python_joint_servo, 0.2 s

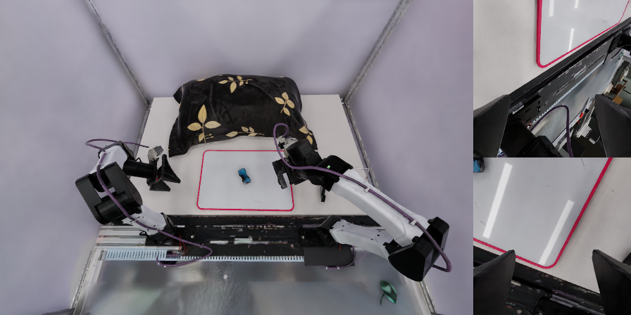R joints 38 63 54 -50 7 12, 201 -161 146, 48 22 -85, 42 -91 0, 81. L joints 31 92 59 -79 43 32, 187 300 111, 10 -74 -67, 9 -66 74, 84. Camera -111 13 855, 49 3 -87, 1 -100 -3
right.servo_j([0.670, 1.097, 0.943, -0.873, 0.126, 0.211])
right.gripper.move(0.081)
left.servo_j([0.546, 1.612, 1.022, -1.383, 0.748, 0.567])
left.gripper.move(0.084)

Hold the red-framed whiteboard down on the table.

right.servo_j([0.633, 1.064, 0.917, -0.913, 0.089, 0.161])
right.gripper.move(0.082)
left.servo_j([0.544, 1.609, 1.021, -1.380, 0.744, 0.564])
